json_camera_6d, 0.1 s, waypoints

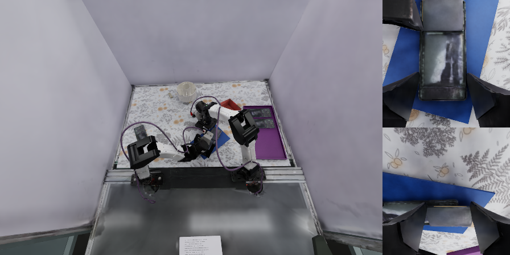R 125 17 1039, -3 41 91, 60 -72 34, 69. L 94 121 988, 52 -29 81, 80 50 -33, 76. Camera 952, -6 -48 -87
{"right": {"position": [0.125, 0.017, 1.039], "rotation": [-0.799, -0.560, 0.221, 0.601, -0.723, 0.341], "gripper": 0.069}, "left": {"position": [0.094, 0.121, 0.988], "rotation": [0.301, -0.818, -0.490, 0.802, 0.496, -0.334], "gripper": 0.076}}

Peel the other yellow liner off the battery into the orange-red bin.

{"right": {"position": [0.127, 0.017, 1.041], "rotation": [-0.796, -0.564, 0.221, 0.605, -0.720, 0.341], "gripper": 0.069}, "left": {"position": [0.095, 0.123, 0.991], "rotation": [0.319, -0.810, -0.491, 0.793, 0.512, -0.330], "gripper": 0.057}}
